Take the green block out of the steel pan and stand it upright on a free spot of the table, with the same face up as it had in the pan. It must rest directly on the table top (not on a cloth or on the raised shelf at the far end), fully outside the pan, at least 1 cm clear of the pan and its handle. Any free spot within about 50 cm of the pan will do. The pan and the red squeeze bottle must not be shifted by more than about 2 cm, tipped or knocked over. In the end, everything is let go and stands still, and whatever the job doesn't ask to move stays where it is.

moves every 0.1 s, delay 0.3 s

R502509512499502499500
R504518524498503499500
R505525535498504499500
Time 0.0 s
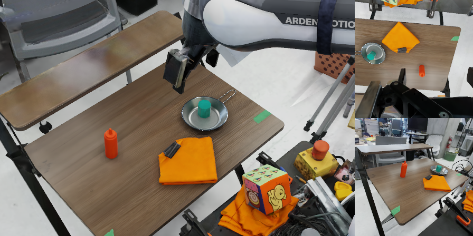C548 R507643404489599511434501425088e609573324

R506530544499505498500
R507531547499504498500
R506524538
R506523537500501498500
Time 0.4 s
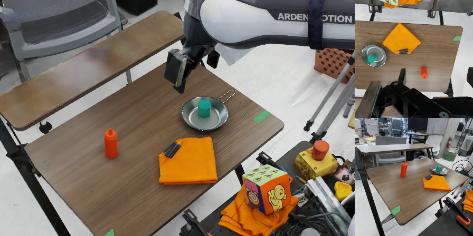C548 R508649410490599509431500428088e606572327

R506523539500501498500
R506524543501502498500
R505519537
R504521539500502498500
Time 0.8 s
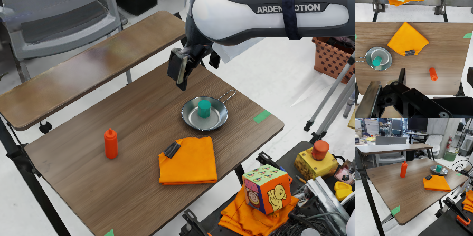C548 R509657420492599507428499430088e600569333

R504522540
R505524545500502498500
R504520539
R504522540500501498500
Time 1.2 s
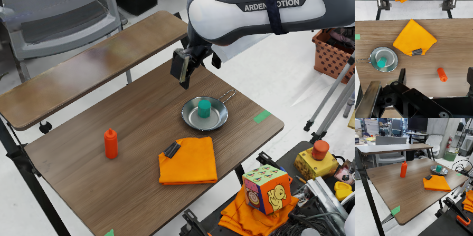C548 R511665428493600507426499433088e594568339

R503523541500501498500
R504526545500502498500
R504521539
R504523540500501498478
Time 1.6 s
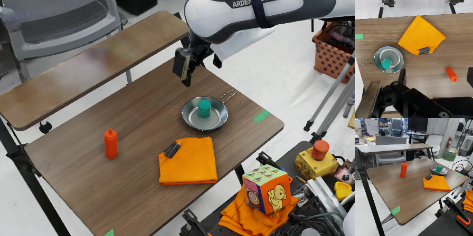C548 R512672438494600506424499435088e588567347

R504525541500501498478
R505528544500502498481
R504523538500501498491
R504525539499501498500
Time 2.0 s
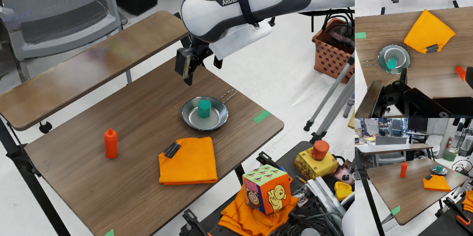C548 R514680447495600504422499437074e583568356

R503527540499501498500
R503530543500502499500
R503525537
R503527537499501499500
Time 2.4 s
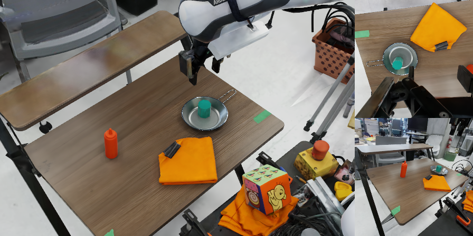C548 R515688455497600503420500440066e577570364

R502529537499502499500
R502532540
R500527534499502500500
R500530534
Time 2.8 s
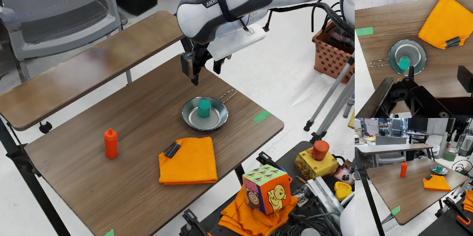C548 R517697464499600502419501442066e572574373

R500531534499502500500
R500535536499503501500
R499529531
R499532531
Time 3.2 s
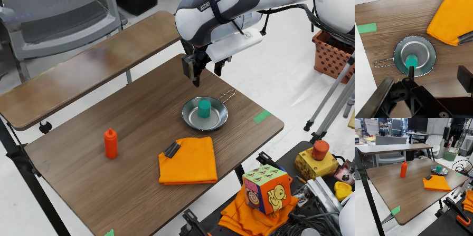C548 R519706471501600501417502444066e567579382

R499535530
R499538530
R499533526
R498531522
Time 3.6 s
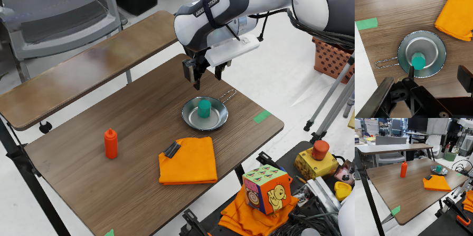C548 R520716478502600501416502446066e563585390

R496526519
R496523516
R496519514
R496516512
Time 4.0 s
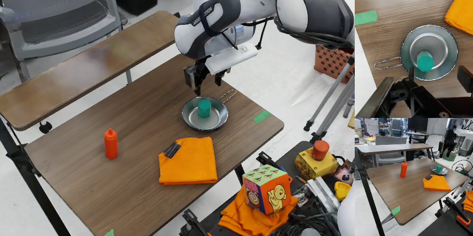C548 R520727483502600500416502446066e560591396

R496513511
R496511511
R496509510
R497509510
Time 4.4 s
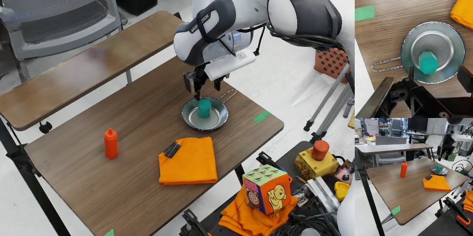C548 R520732484502600500416502446066e559595399

R497509510
R497507509
R496505508
R496502508
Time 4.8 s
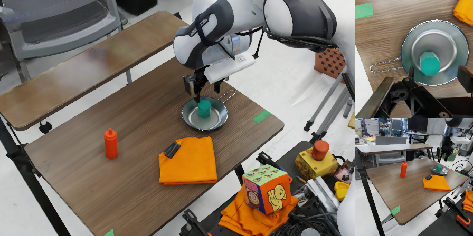C548 R521735485502600500416502446066e558597400

R496500507
R496499507
R496499506
R497500505
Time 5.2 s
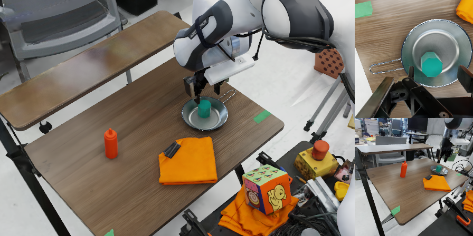C548 R521737485502600501416502446066e558598401

R498501504
R498501502
hold
hold
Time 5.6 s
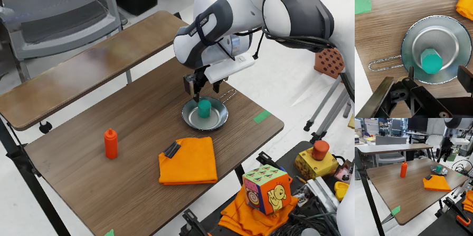C548 R520736487500600501416501445066e558598402

hold
hold
hold
hold
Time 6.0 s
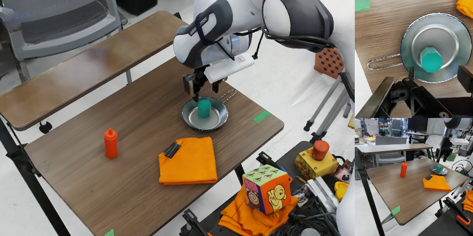C548 R519736487500600501416500445066e558599403

R501509500
R501518500
R501527500
R501532500
R500529501
R499524502
R499515503
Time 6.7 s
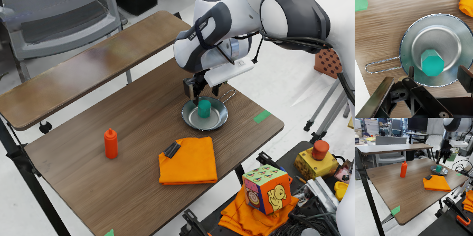C548 R520742487500600501416500445066e557601404

R498509503
R499504502
R499502502
hold
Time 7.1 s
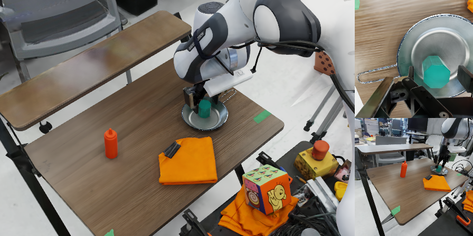C548 R520748487500600501416501446066e556605406

hold
R499501500499500500460
R499501500499500500460
R500501500499500500460
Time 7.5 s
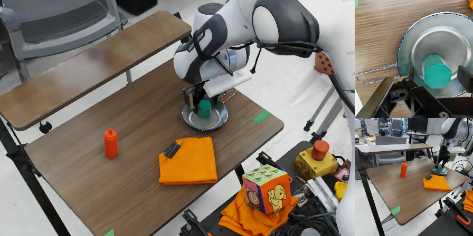C548 R520749487500600501416501446066e556606407

R500501499499500500460
R501500499499500500460
R501500499499500499463
R501500499499500499463
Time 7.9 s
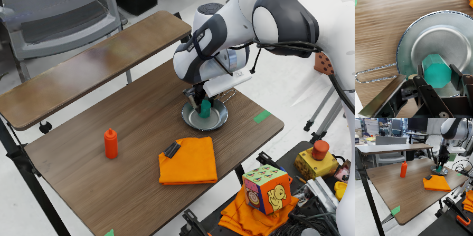C548 R519749487500600501416500446037e556606407

R501500498499500499463
hold
hold
hold
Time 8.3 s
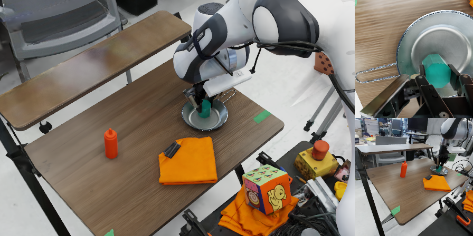C548 R519749487500600500416500446037e556606407

hold
R500493499
R500485499
R495469499
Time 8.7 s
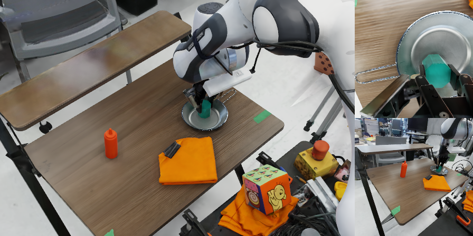C548 R520749487500600500416500446037e556606407

R491453498
R492456497
R495467496
R499481495
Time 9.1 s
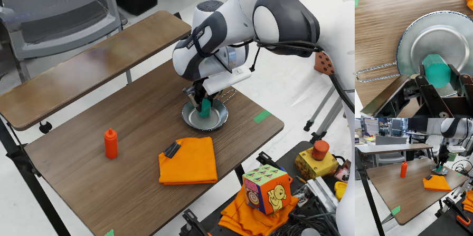C548 R519745488500600499416499445037e556605406

R503491494
R504496494
R504496494
R503495495
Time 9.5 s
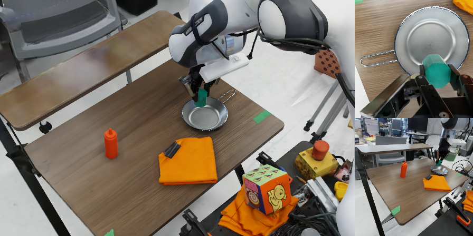C548 R516738488499600499417499445037e557601404

R503494497
R502494499
R502496500
R502499501
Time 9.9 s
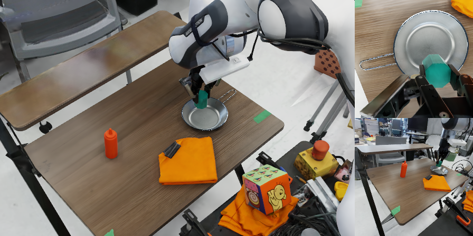C548 R517738486500600498416499446037e557600403

R501501502
R500502503
R499502502
R499502502
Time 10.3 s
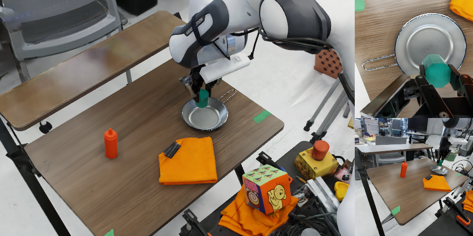C548 R517736486501600499416500446037e557599402

R499502502
R499502501
R499502501
R499502501
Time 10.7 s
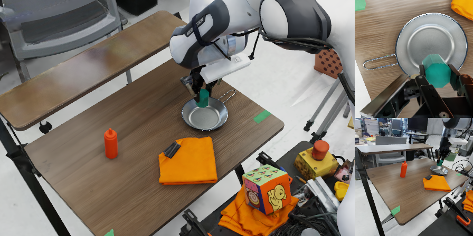C548 R517737486501600500416500446037e557599402

R499502501
R499502501
R499502501
R499502501
R499501501
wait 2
R499500502
R487499499
R475498496
R461499493
R453499491
R453500491
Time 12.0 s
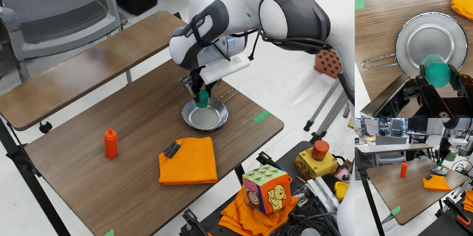C548 R516737486500600500416500446037e556600402

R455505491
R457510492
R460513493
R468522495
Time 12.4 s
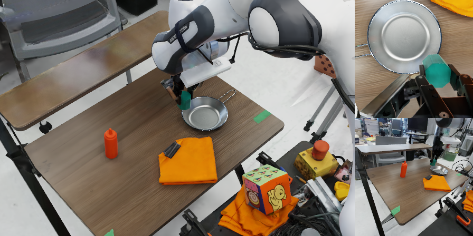C548 R501736483499600502416500445037e551602400

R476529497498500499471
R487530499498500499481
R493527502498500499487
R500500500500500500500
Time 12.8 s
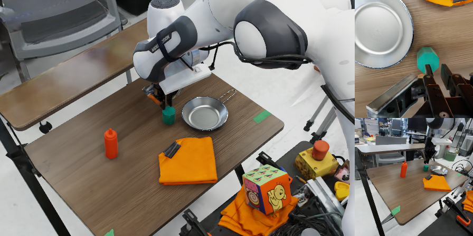C548 R490741480499600501416500445013e546606401

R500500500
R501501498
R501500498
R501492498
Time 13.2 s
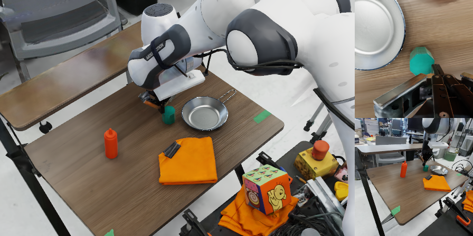C548 R488745480500600501416501445000e544610402

R501484498
R506478500500500500540
R511472500499500500540
R518473500499500499540
R525476498498500499540
R526482496497500499540
